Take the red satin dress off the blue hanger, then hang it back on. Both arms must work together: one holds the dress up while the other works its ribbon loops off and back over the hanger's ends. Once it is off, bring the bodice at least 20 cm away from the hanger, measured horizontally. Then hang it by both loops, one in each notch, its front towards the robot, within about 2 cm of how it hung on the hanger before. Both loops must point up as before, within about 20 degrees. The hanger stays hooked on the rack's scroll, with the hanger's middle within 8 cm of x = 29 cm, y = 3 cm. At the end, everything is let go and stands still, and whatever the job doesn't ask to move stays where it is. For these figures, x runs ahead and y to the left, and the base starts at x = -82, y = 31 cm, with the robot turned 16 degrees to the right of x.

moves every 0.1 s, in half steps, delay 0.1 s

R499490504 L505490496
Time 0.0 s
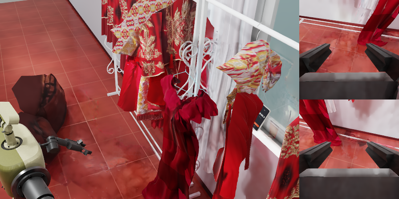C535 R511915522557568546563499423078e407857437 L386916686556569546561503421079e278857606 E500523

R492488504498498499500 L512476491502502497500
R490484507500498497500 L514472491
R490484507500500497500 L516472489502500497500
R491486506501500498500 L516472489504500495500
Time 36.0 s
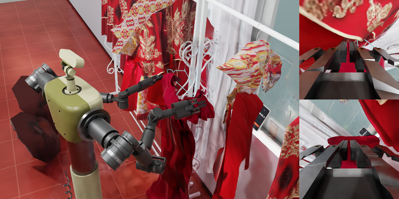C535 R579783642589504545522582447006e488802538 L516786729570505571542416465006e388797680 E500523

R501516490517502511495 L498498496
R499520486521502515495 L495498496
R501516490514502512495 L495498496
R491512490509502508495 L489500491e492512488
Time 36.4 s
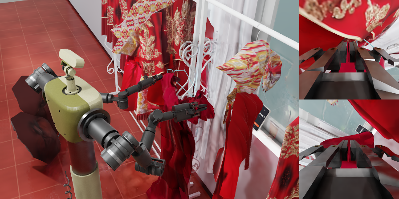C535 R579786640590506544514589457006e487803536 L516786728570505571542417465006e387798679 E500523

R484512484511502506495e501508483 L483500486e487516484
R483512483509502508495e504510480 L483500486
R482504485 L482500485
R479500485 L478500482
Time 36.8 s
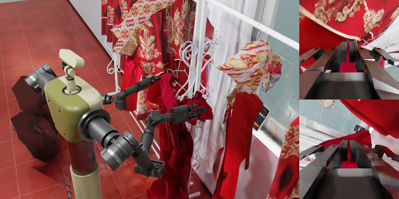C535 R576788636590508543510592462006e486805534 L512785726570505571542416465006e385800677 E500523

R477500484498498499495 L478500482
R477498484 L478500482
R480498486 L480500483
R481496489497498497495 L479500485e485518477
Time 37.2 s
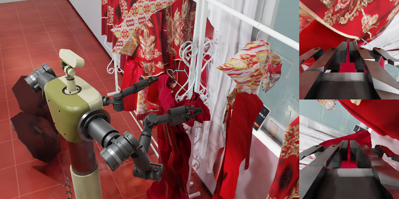C535 R572787633590508543511592462006e484807530 L507785722570505571542416465006e382803676 E500523

R479492488494498495495e510504485 L479500485e485518474
R478492489494498495495e511504483 L478500482
R478492489494498495495 L478500482502498501495
R479490488494498495495 L477498484
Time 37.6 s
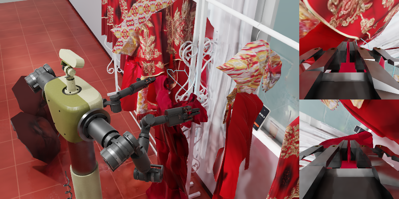C535 R567786630589506544515589457006e485809527 L502785718570505572542417464006e378806672 E500523

R477492486494498495495 L478498482
R485494493 L486500488
R485494496495498496495 L486500488e488512477
R481490492493498496495 L479498485e485516472
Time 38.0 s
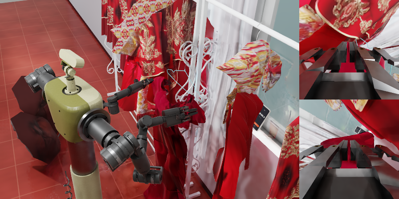C535 R564784628589505545518587454006e484809525 L499785716570505572543417464006e376808670 E500523

R478488489491498495495 L476498482
R478488489492498494495e513500487 L477498484
R476490491492498494495e516500487 L478500482
R476488491492498494495 L478498482
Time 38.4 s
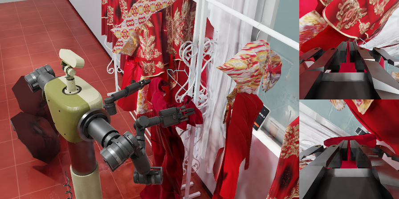C535 R558783626589505546523582448006e485810523 L494785712569505572543417464006e373811665 E500523

R482490493494498495495 L482498487e491510474
R482492493494498495495 L482500485502498501495e489510470
R479490491492498494495 L478500482
R476490491492496494495 L478498482
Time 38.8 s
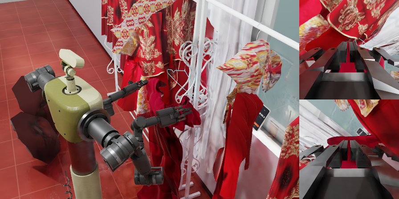C535 R554780624588503548528578444006e486810522 L489785708569505572544417464006e370813662 E500523

R476490491492496494495e513498490 L477498484
R476488491494498495495e515496494 L477498484
R476488491492498494495 L478498482e486510467
R482490493494498495495 L483500486e488508464
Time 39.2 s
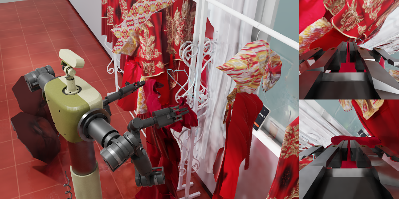C535 R550779623587502549532574440006e487810520 L485784706569504572543418464006e367815659 E500523

R480492493494498495495 L480500486
R475492492492498494495 L478500482499498502495
R475490492492498494495e514496496 L478498482
R476490491494498495495e521492499 L478498482
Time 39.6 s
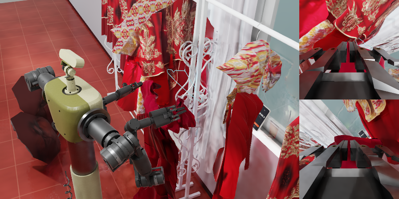C535 R545777621587501550535569436006e489810519 L481784702568505573544417465006e364817654 E500523

R478488492492496494495 L477498484
R480490493492496494495 L479500485e483506470
R482488493494498495495e564464520 L483500486e484506466
R490492497 L491500492
